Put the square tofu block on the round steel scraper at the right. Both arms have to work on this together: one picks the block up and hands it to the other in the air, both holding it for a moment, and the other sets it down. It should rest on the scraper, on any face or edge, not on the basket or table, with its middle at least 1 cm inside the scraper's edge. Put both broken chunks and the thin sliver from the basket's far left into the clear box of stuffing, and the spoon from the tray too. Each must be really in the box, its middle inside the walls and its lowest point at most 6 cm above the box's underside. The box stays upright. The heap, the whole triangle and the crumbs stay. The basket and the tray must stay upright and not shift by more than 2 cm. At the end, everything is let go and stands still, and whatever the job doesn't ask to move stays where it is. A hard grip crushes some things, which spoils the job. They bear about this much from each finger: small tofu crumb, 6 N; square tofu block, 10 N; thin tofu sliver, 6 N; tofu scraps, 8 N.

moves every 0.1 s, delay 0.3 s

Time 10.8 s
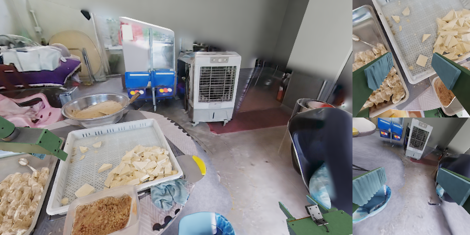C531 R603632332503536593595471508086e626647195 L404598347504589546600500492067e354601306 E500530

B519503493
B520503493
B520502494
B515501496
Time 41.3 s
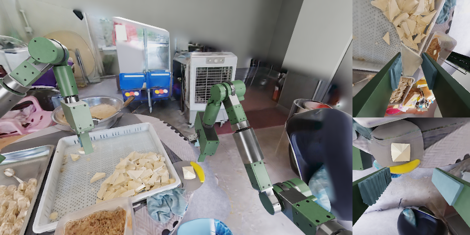C530 R526616381491598519490480598069e569603321 L433588352512597480565477428031e368567332 E500530

L520476469498502498500
L516481475498502499500
L508490487
L503497497
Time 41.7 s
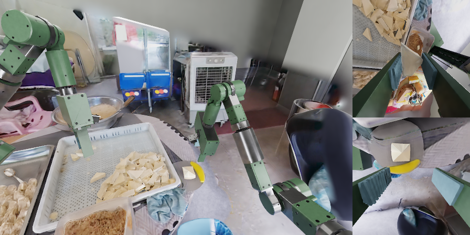C530 R526616381491598519490480598069e569603321 L441577337514596474563471428031e374563334 E500530

L500500500
hold
hold
L503514500500499500500e497508499
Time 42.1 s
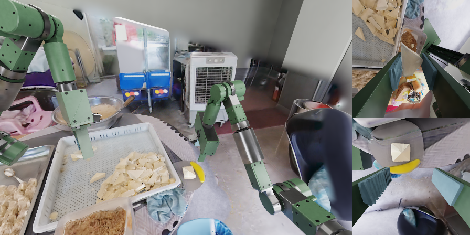C530 R526616381491598519490480598069e569603321 L445572331515595472561469427031e380565336 E500530

L511550500501496502500e491529495
L518592493501495503500e485551489
L519615479e481563481
L517616462499502500500e480565475
L513594453498505498500e484555475
L508557463498504497500e490535482
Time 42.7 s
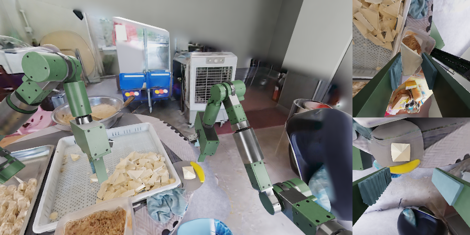C530 R526616381491598519490480598069e569603321 L451599329514596475566472430031e377577333 E500530

L503521484e495514492
L500504497
hold
hold
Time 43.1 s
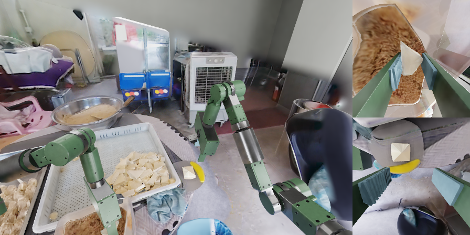C530 R526616381491598519490480598069e569603321 L456632314514595473562470428031e371597325 E500530

hold
L500500500500500500514
L500500500500500500514
L500500500500500500505
hold
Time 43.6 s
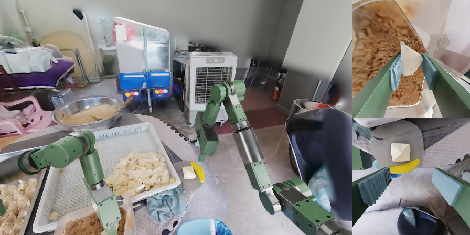C530 R526616381491598519490480598069e569603321 L456633313515595473562470428036e370597324 E500530

hold
hold
L499487502
L498475504
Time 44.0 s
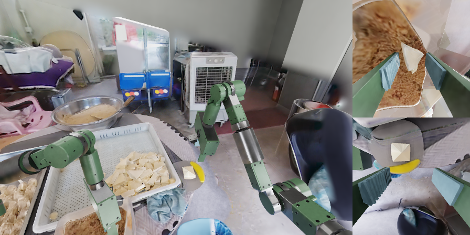C530 R526616381491598519490480598069e569603321 L456633313515595473562470428045e370597325 E500530

L492466511501497501500e509494506
L487460517501493502500e506491506
L482465523501489502507
L476470528501486503507
L473472531501484504500
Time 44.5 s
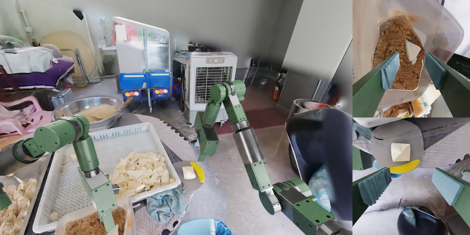C530 R526616381491598519490480598069e569603321 L454623316515595474563471428045e371594326 E500530

L473473531501484503500
L477478526501486503500
L482483521501489503500
L491491511501495501500
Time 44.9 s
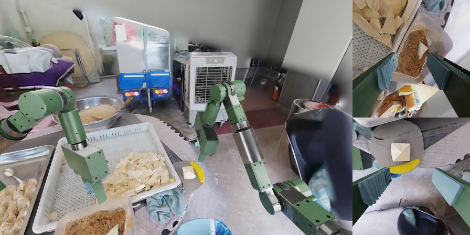C530 R526616381491598519490480598069e569603321 L444608329516596478579474444051e366584328 E500530

L497497502
hold
hold
hold
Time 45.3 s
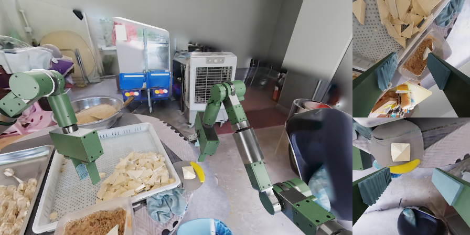C530 R526616381491598519490480598069e569603321 L438602336516597482586477454052e362578327 E500530

L500501505499497500500e500500500
L499505519499491500500e499499499
L495511537499483501500e496499498
L488517552499475502500e495498497
L477523563499469504500e493498497
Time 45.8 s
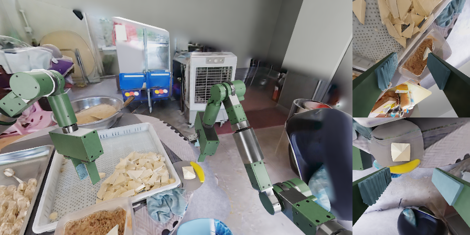C530 R526616381491598519490480598069e569603321 L438602336516597481586477455052e362578327 E500530

L464530571500466505500e492498496
L450534572501465507500e491498496
L436537568501465509500e492497496
L429536558501467509500e492497496
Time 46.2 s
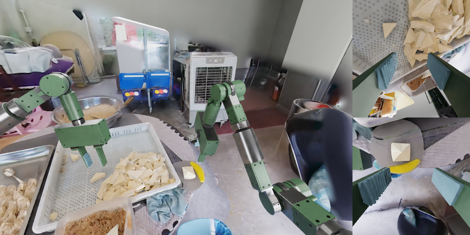C530 R526616381491598519490480598069e569603321 L433610358519597486597480489052e359577326 E500530

L428532546502471510500e493498496
L433526533502477510500e495498497
L447519521501483508500e496498498
L467511511500490505500e498499499
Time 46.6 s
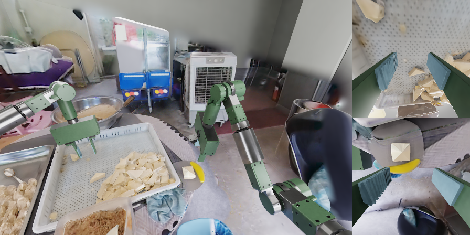C530 R526616381491598519490480598069e569603321 L404626390510599497590492543052e355576324 E500530

L487504504500496502500e499499499
L498501501
hold
hold
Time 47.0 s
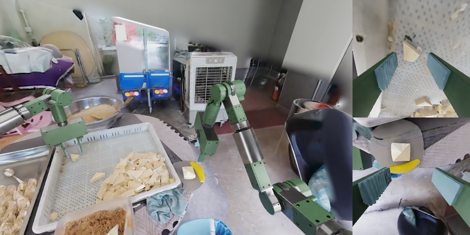C530 R526616381491598519490480598069e569603321 L385634398500600499578500562052e354576323 E500530

hold
L500507500e499504499
L501520500e499510497
L502524499500501500500e500512497
L501513499e499507498
L500503499
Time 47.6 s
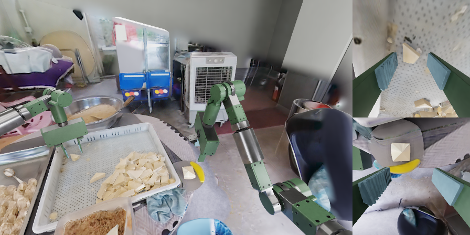C530 R526616381491598519490480598069e569603321 L385635399500600500578500562052e354576323 E500530

hold
hold
hold
L500500500500500500479
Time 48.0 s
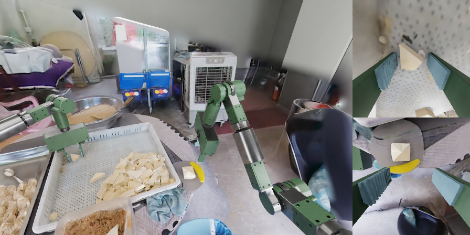C530 R526616381491598519490480598070e569603321 L385641398500600500578500562052e354579323 E500530

L500500500500500500479
L500500500500500500492
hold
hold
hold
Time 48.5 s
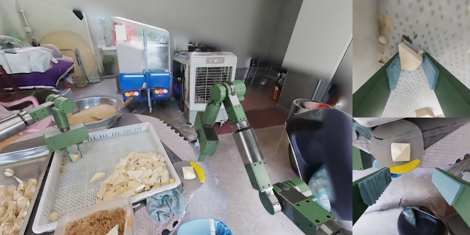C530 R526616381491598519490480598070e569603321 L385641398500600500578500562034e354579323 E500530

L500487499
L501473498500501499500
L507463490500506498500
L513460480500510498500e497501497
L518465472499513497500e496509495
L523471466499516496500
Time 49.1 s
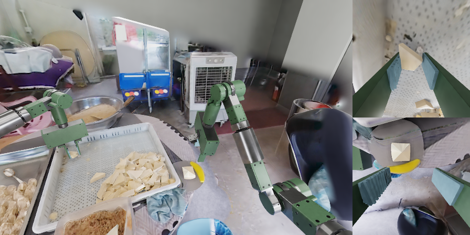C530 R526616381491598519490480598070e569603321 L385636398500600500579500562033e353576323 E500530

L523473464499517497500
L522473464499517497500
L522473464499517496500e497501498
L523473464499517496500e499500499
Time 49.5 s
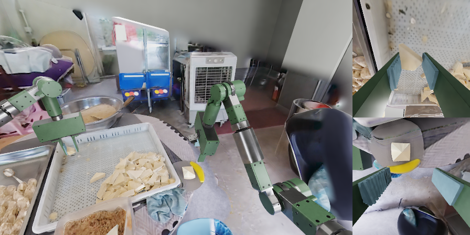C530 R526616381491598519490480598070e569603321 L394619384505600498591496542033e350577321 E500530

L524473465499517496500
L523473465499516496500
L523471464499517496500
L522472464499517497500
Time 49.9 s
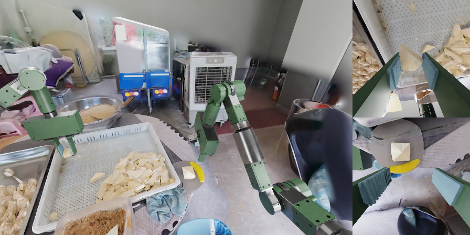C530 R526616381491598519490480598070e569603321 L402609370509599495597492521033e348576319 E500530

L524472464499517497500
L524473465499517496500e503481505
L523472465499517496500e504479505
L523471464500517496500
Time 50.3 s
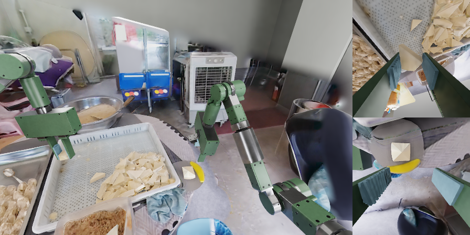C530 R526616381491598519490480598070e569603321 L413595352513599489599486492033e350571321 E500530

L523472465500517496500
L524472464499517496500
L520477470499514497500
L515481476500511498500
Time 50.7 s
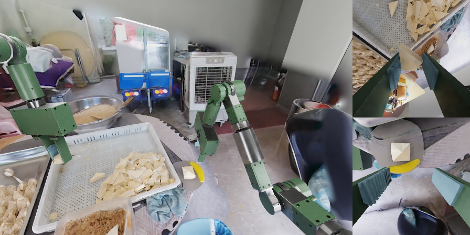C530 R526616381491598519490480598070e569603321 L423583337516597484592480468033e353565324 E500530

L508490487500506499500
L503498497
hold
hold
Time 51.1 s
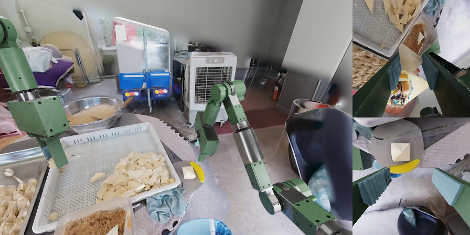C530 R526616381491598519490480598070e569603321 L430575325516597480584476452033e360561328 E500530

L502508501e499504499
L507531501500502500500e496516497
L512559498499506501500e493531494
L515580492499509501500e491541490
L516589482499512499500e489547485
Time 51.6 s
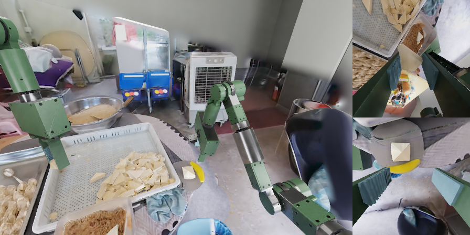C530 R526616381491598519490480598070e569603321 L432577325516597480583476450033e361564329 E500530

L515589470498515497500e489549482
L513578462498515495500e490544480
L510558463498513495500e492534482
L506534475498508497500e496520489
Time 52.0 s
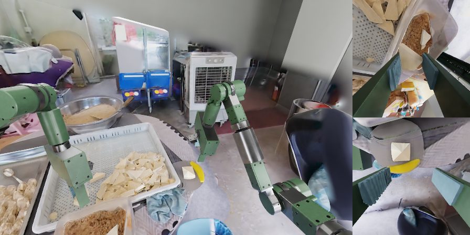C530 R526616381491598519490480598070e569603321 L438611320513597478574475437033e358580324 E500530

L502513490499503499500e499508496
L500503498
hold
hold
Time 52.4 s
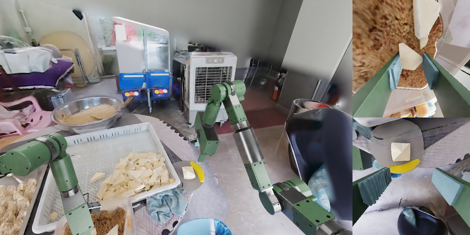C530 R526616381491598519490480598070e569603321 L442631307514595473562470428033e355592319 E500530

hold
L500500500500500500514
L500500500500500500514
L500500500500500500505
hold
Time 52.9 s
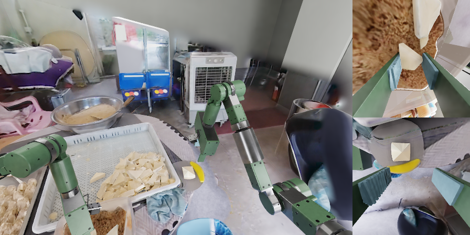C530 R526616381491598519490480598070e569603321 L441632307514595473561470427033e354592318 E500530

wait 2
L499486502
L497472504
L487462511502505500500e505491507
L477456516503509500500e502489505
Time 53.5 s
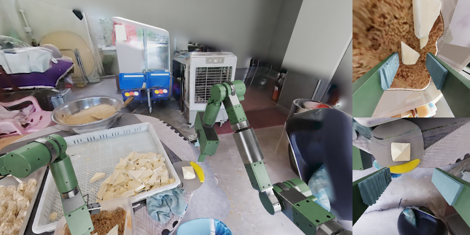C530 R526616381491598519490480598070e569603321 L441631307515595473561470427047e354592319 E500530

L469463519504513500486
L461468523505517500486
L459470523505517500495
L460470523505517499500
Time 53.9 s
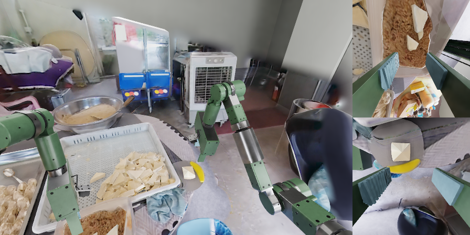C530 R526616381491598519490480598070e569603321 L435615312512596474553472420043e354586321 E500530

L460470522505517499500
L459470522505517500500e479471488
L459470523505517500500e479470487
L459470523505516500500
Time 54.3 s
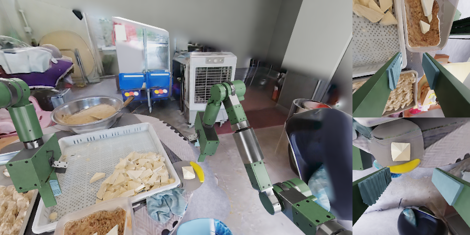C530 R526616381491598519490480598070e569603321 L418602322507597479528478407034e346576318 E500530

L459470523506517500500
L459470523506517500500
L460470522505517500500e485473486
L460470522505517500500e484470484
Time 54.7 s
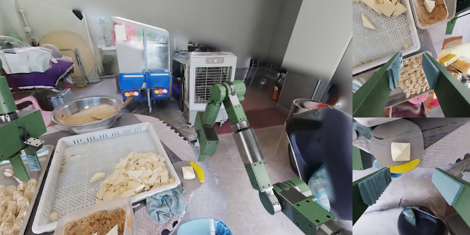C530 R526616381491598519490480598070e569603321 L402591331503599484505484401034e340567314 E500530

L466474519505513500500
L473480515503511500500
L486490508501506500500
L497496501
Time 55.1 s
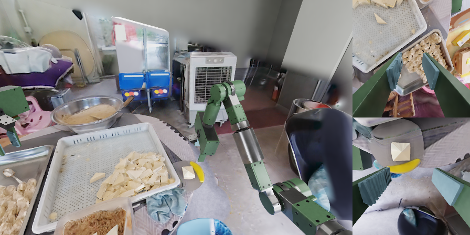C530 R526616381491598519490480598070e569603321 L385578342501600492478492403034e334558309 E500530

L500499500
hold
L499503502500500499500e498501498
L498512508500500497500e495503494
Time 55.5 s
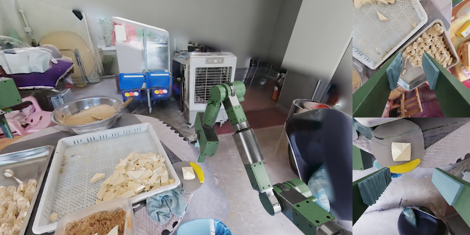C530 R526617380491598519490481598070e569603320 L378574346500600494468495405034e333556308 E500530

L495525516499501496500e492507491
L489538522499502495500e489509487
L481548527499502495500e486511483
L472556529500503496500e486511481
L463562527502503499500e485510479
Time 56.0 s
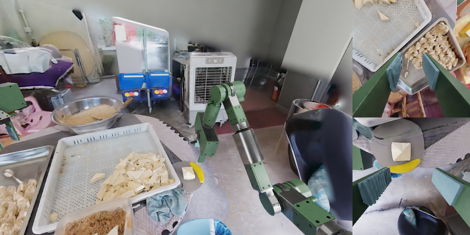C530 R526617381491598519490481598070e569603320 L377581351505600494466496406034e330558305 E500530

L455564523503504501500e485509478
L448563518503505503500e486507478
L446557511503505505500e488505480
L449548505502505506500e490503483
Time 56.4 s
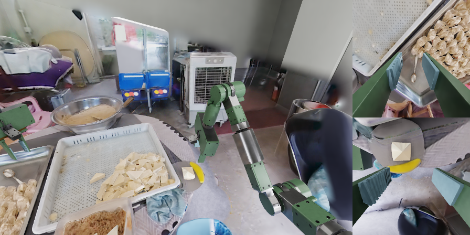C530 R526617381491598519490481598070e569603320 L364606364509600496460500408034e324562297 E500530

L459536501501504505500e493502488
L475521500501502503500e496501492
L491508499e498500497
L498502499
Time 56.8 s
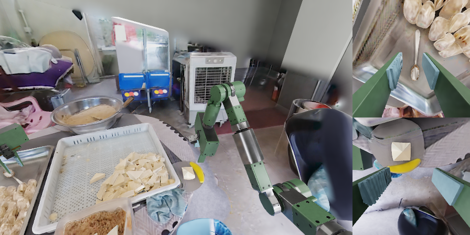C530 R526617381491598519490481598070e569603320 L344628369502600500453501412034e320564290 E500530

hold
hold
hold
L499510500e500503500
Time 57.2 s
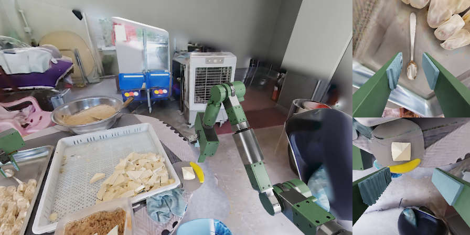C530 R526617381491598519490481598070e569603320 L339632369500600500452500412034e319565288 E500530

L499529500500501500500e500509499
L499533499e501511499
L499518498e500506500
L500504499
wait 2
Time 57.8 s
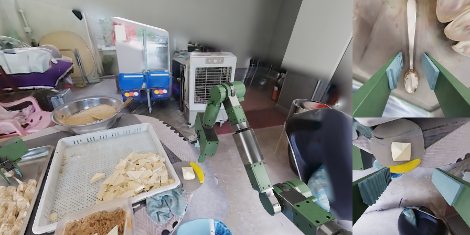C530 R526617381491598519490481598070e569603320 L339641368500600500451500413034e319567288 E500530

hold
L500499500500500500466
L500499500500501500466
L500500500500501500482
L500500500500500500494
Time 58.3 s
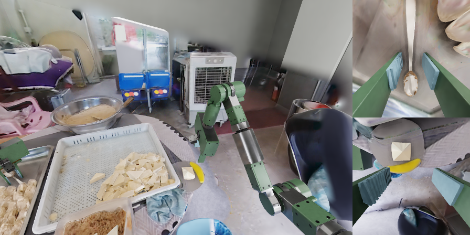C530 R526617381491598519490481598070e569603320 L339642368500600500451500413026e319568288 E500530

L500500500500500500494
L500499500500500500494
L501486500
L502473499
L513462494498496500494
L524458488497492500494e503498506
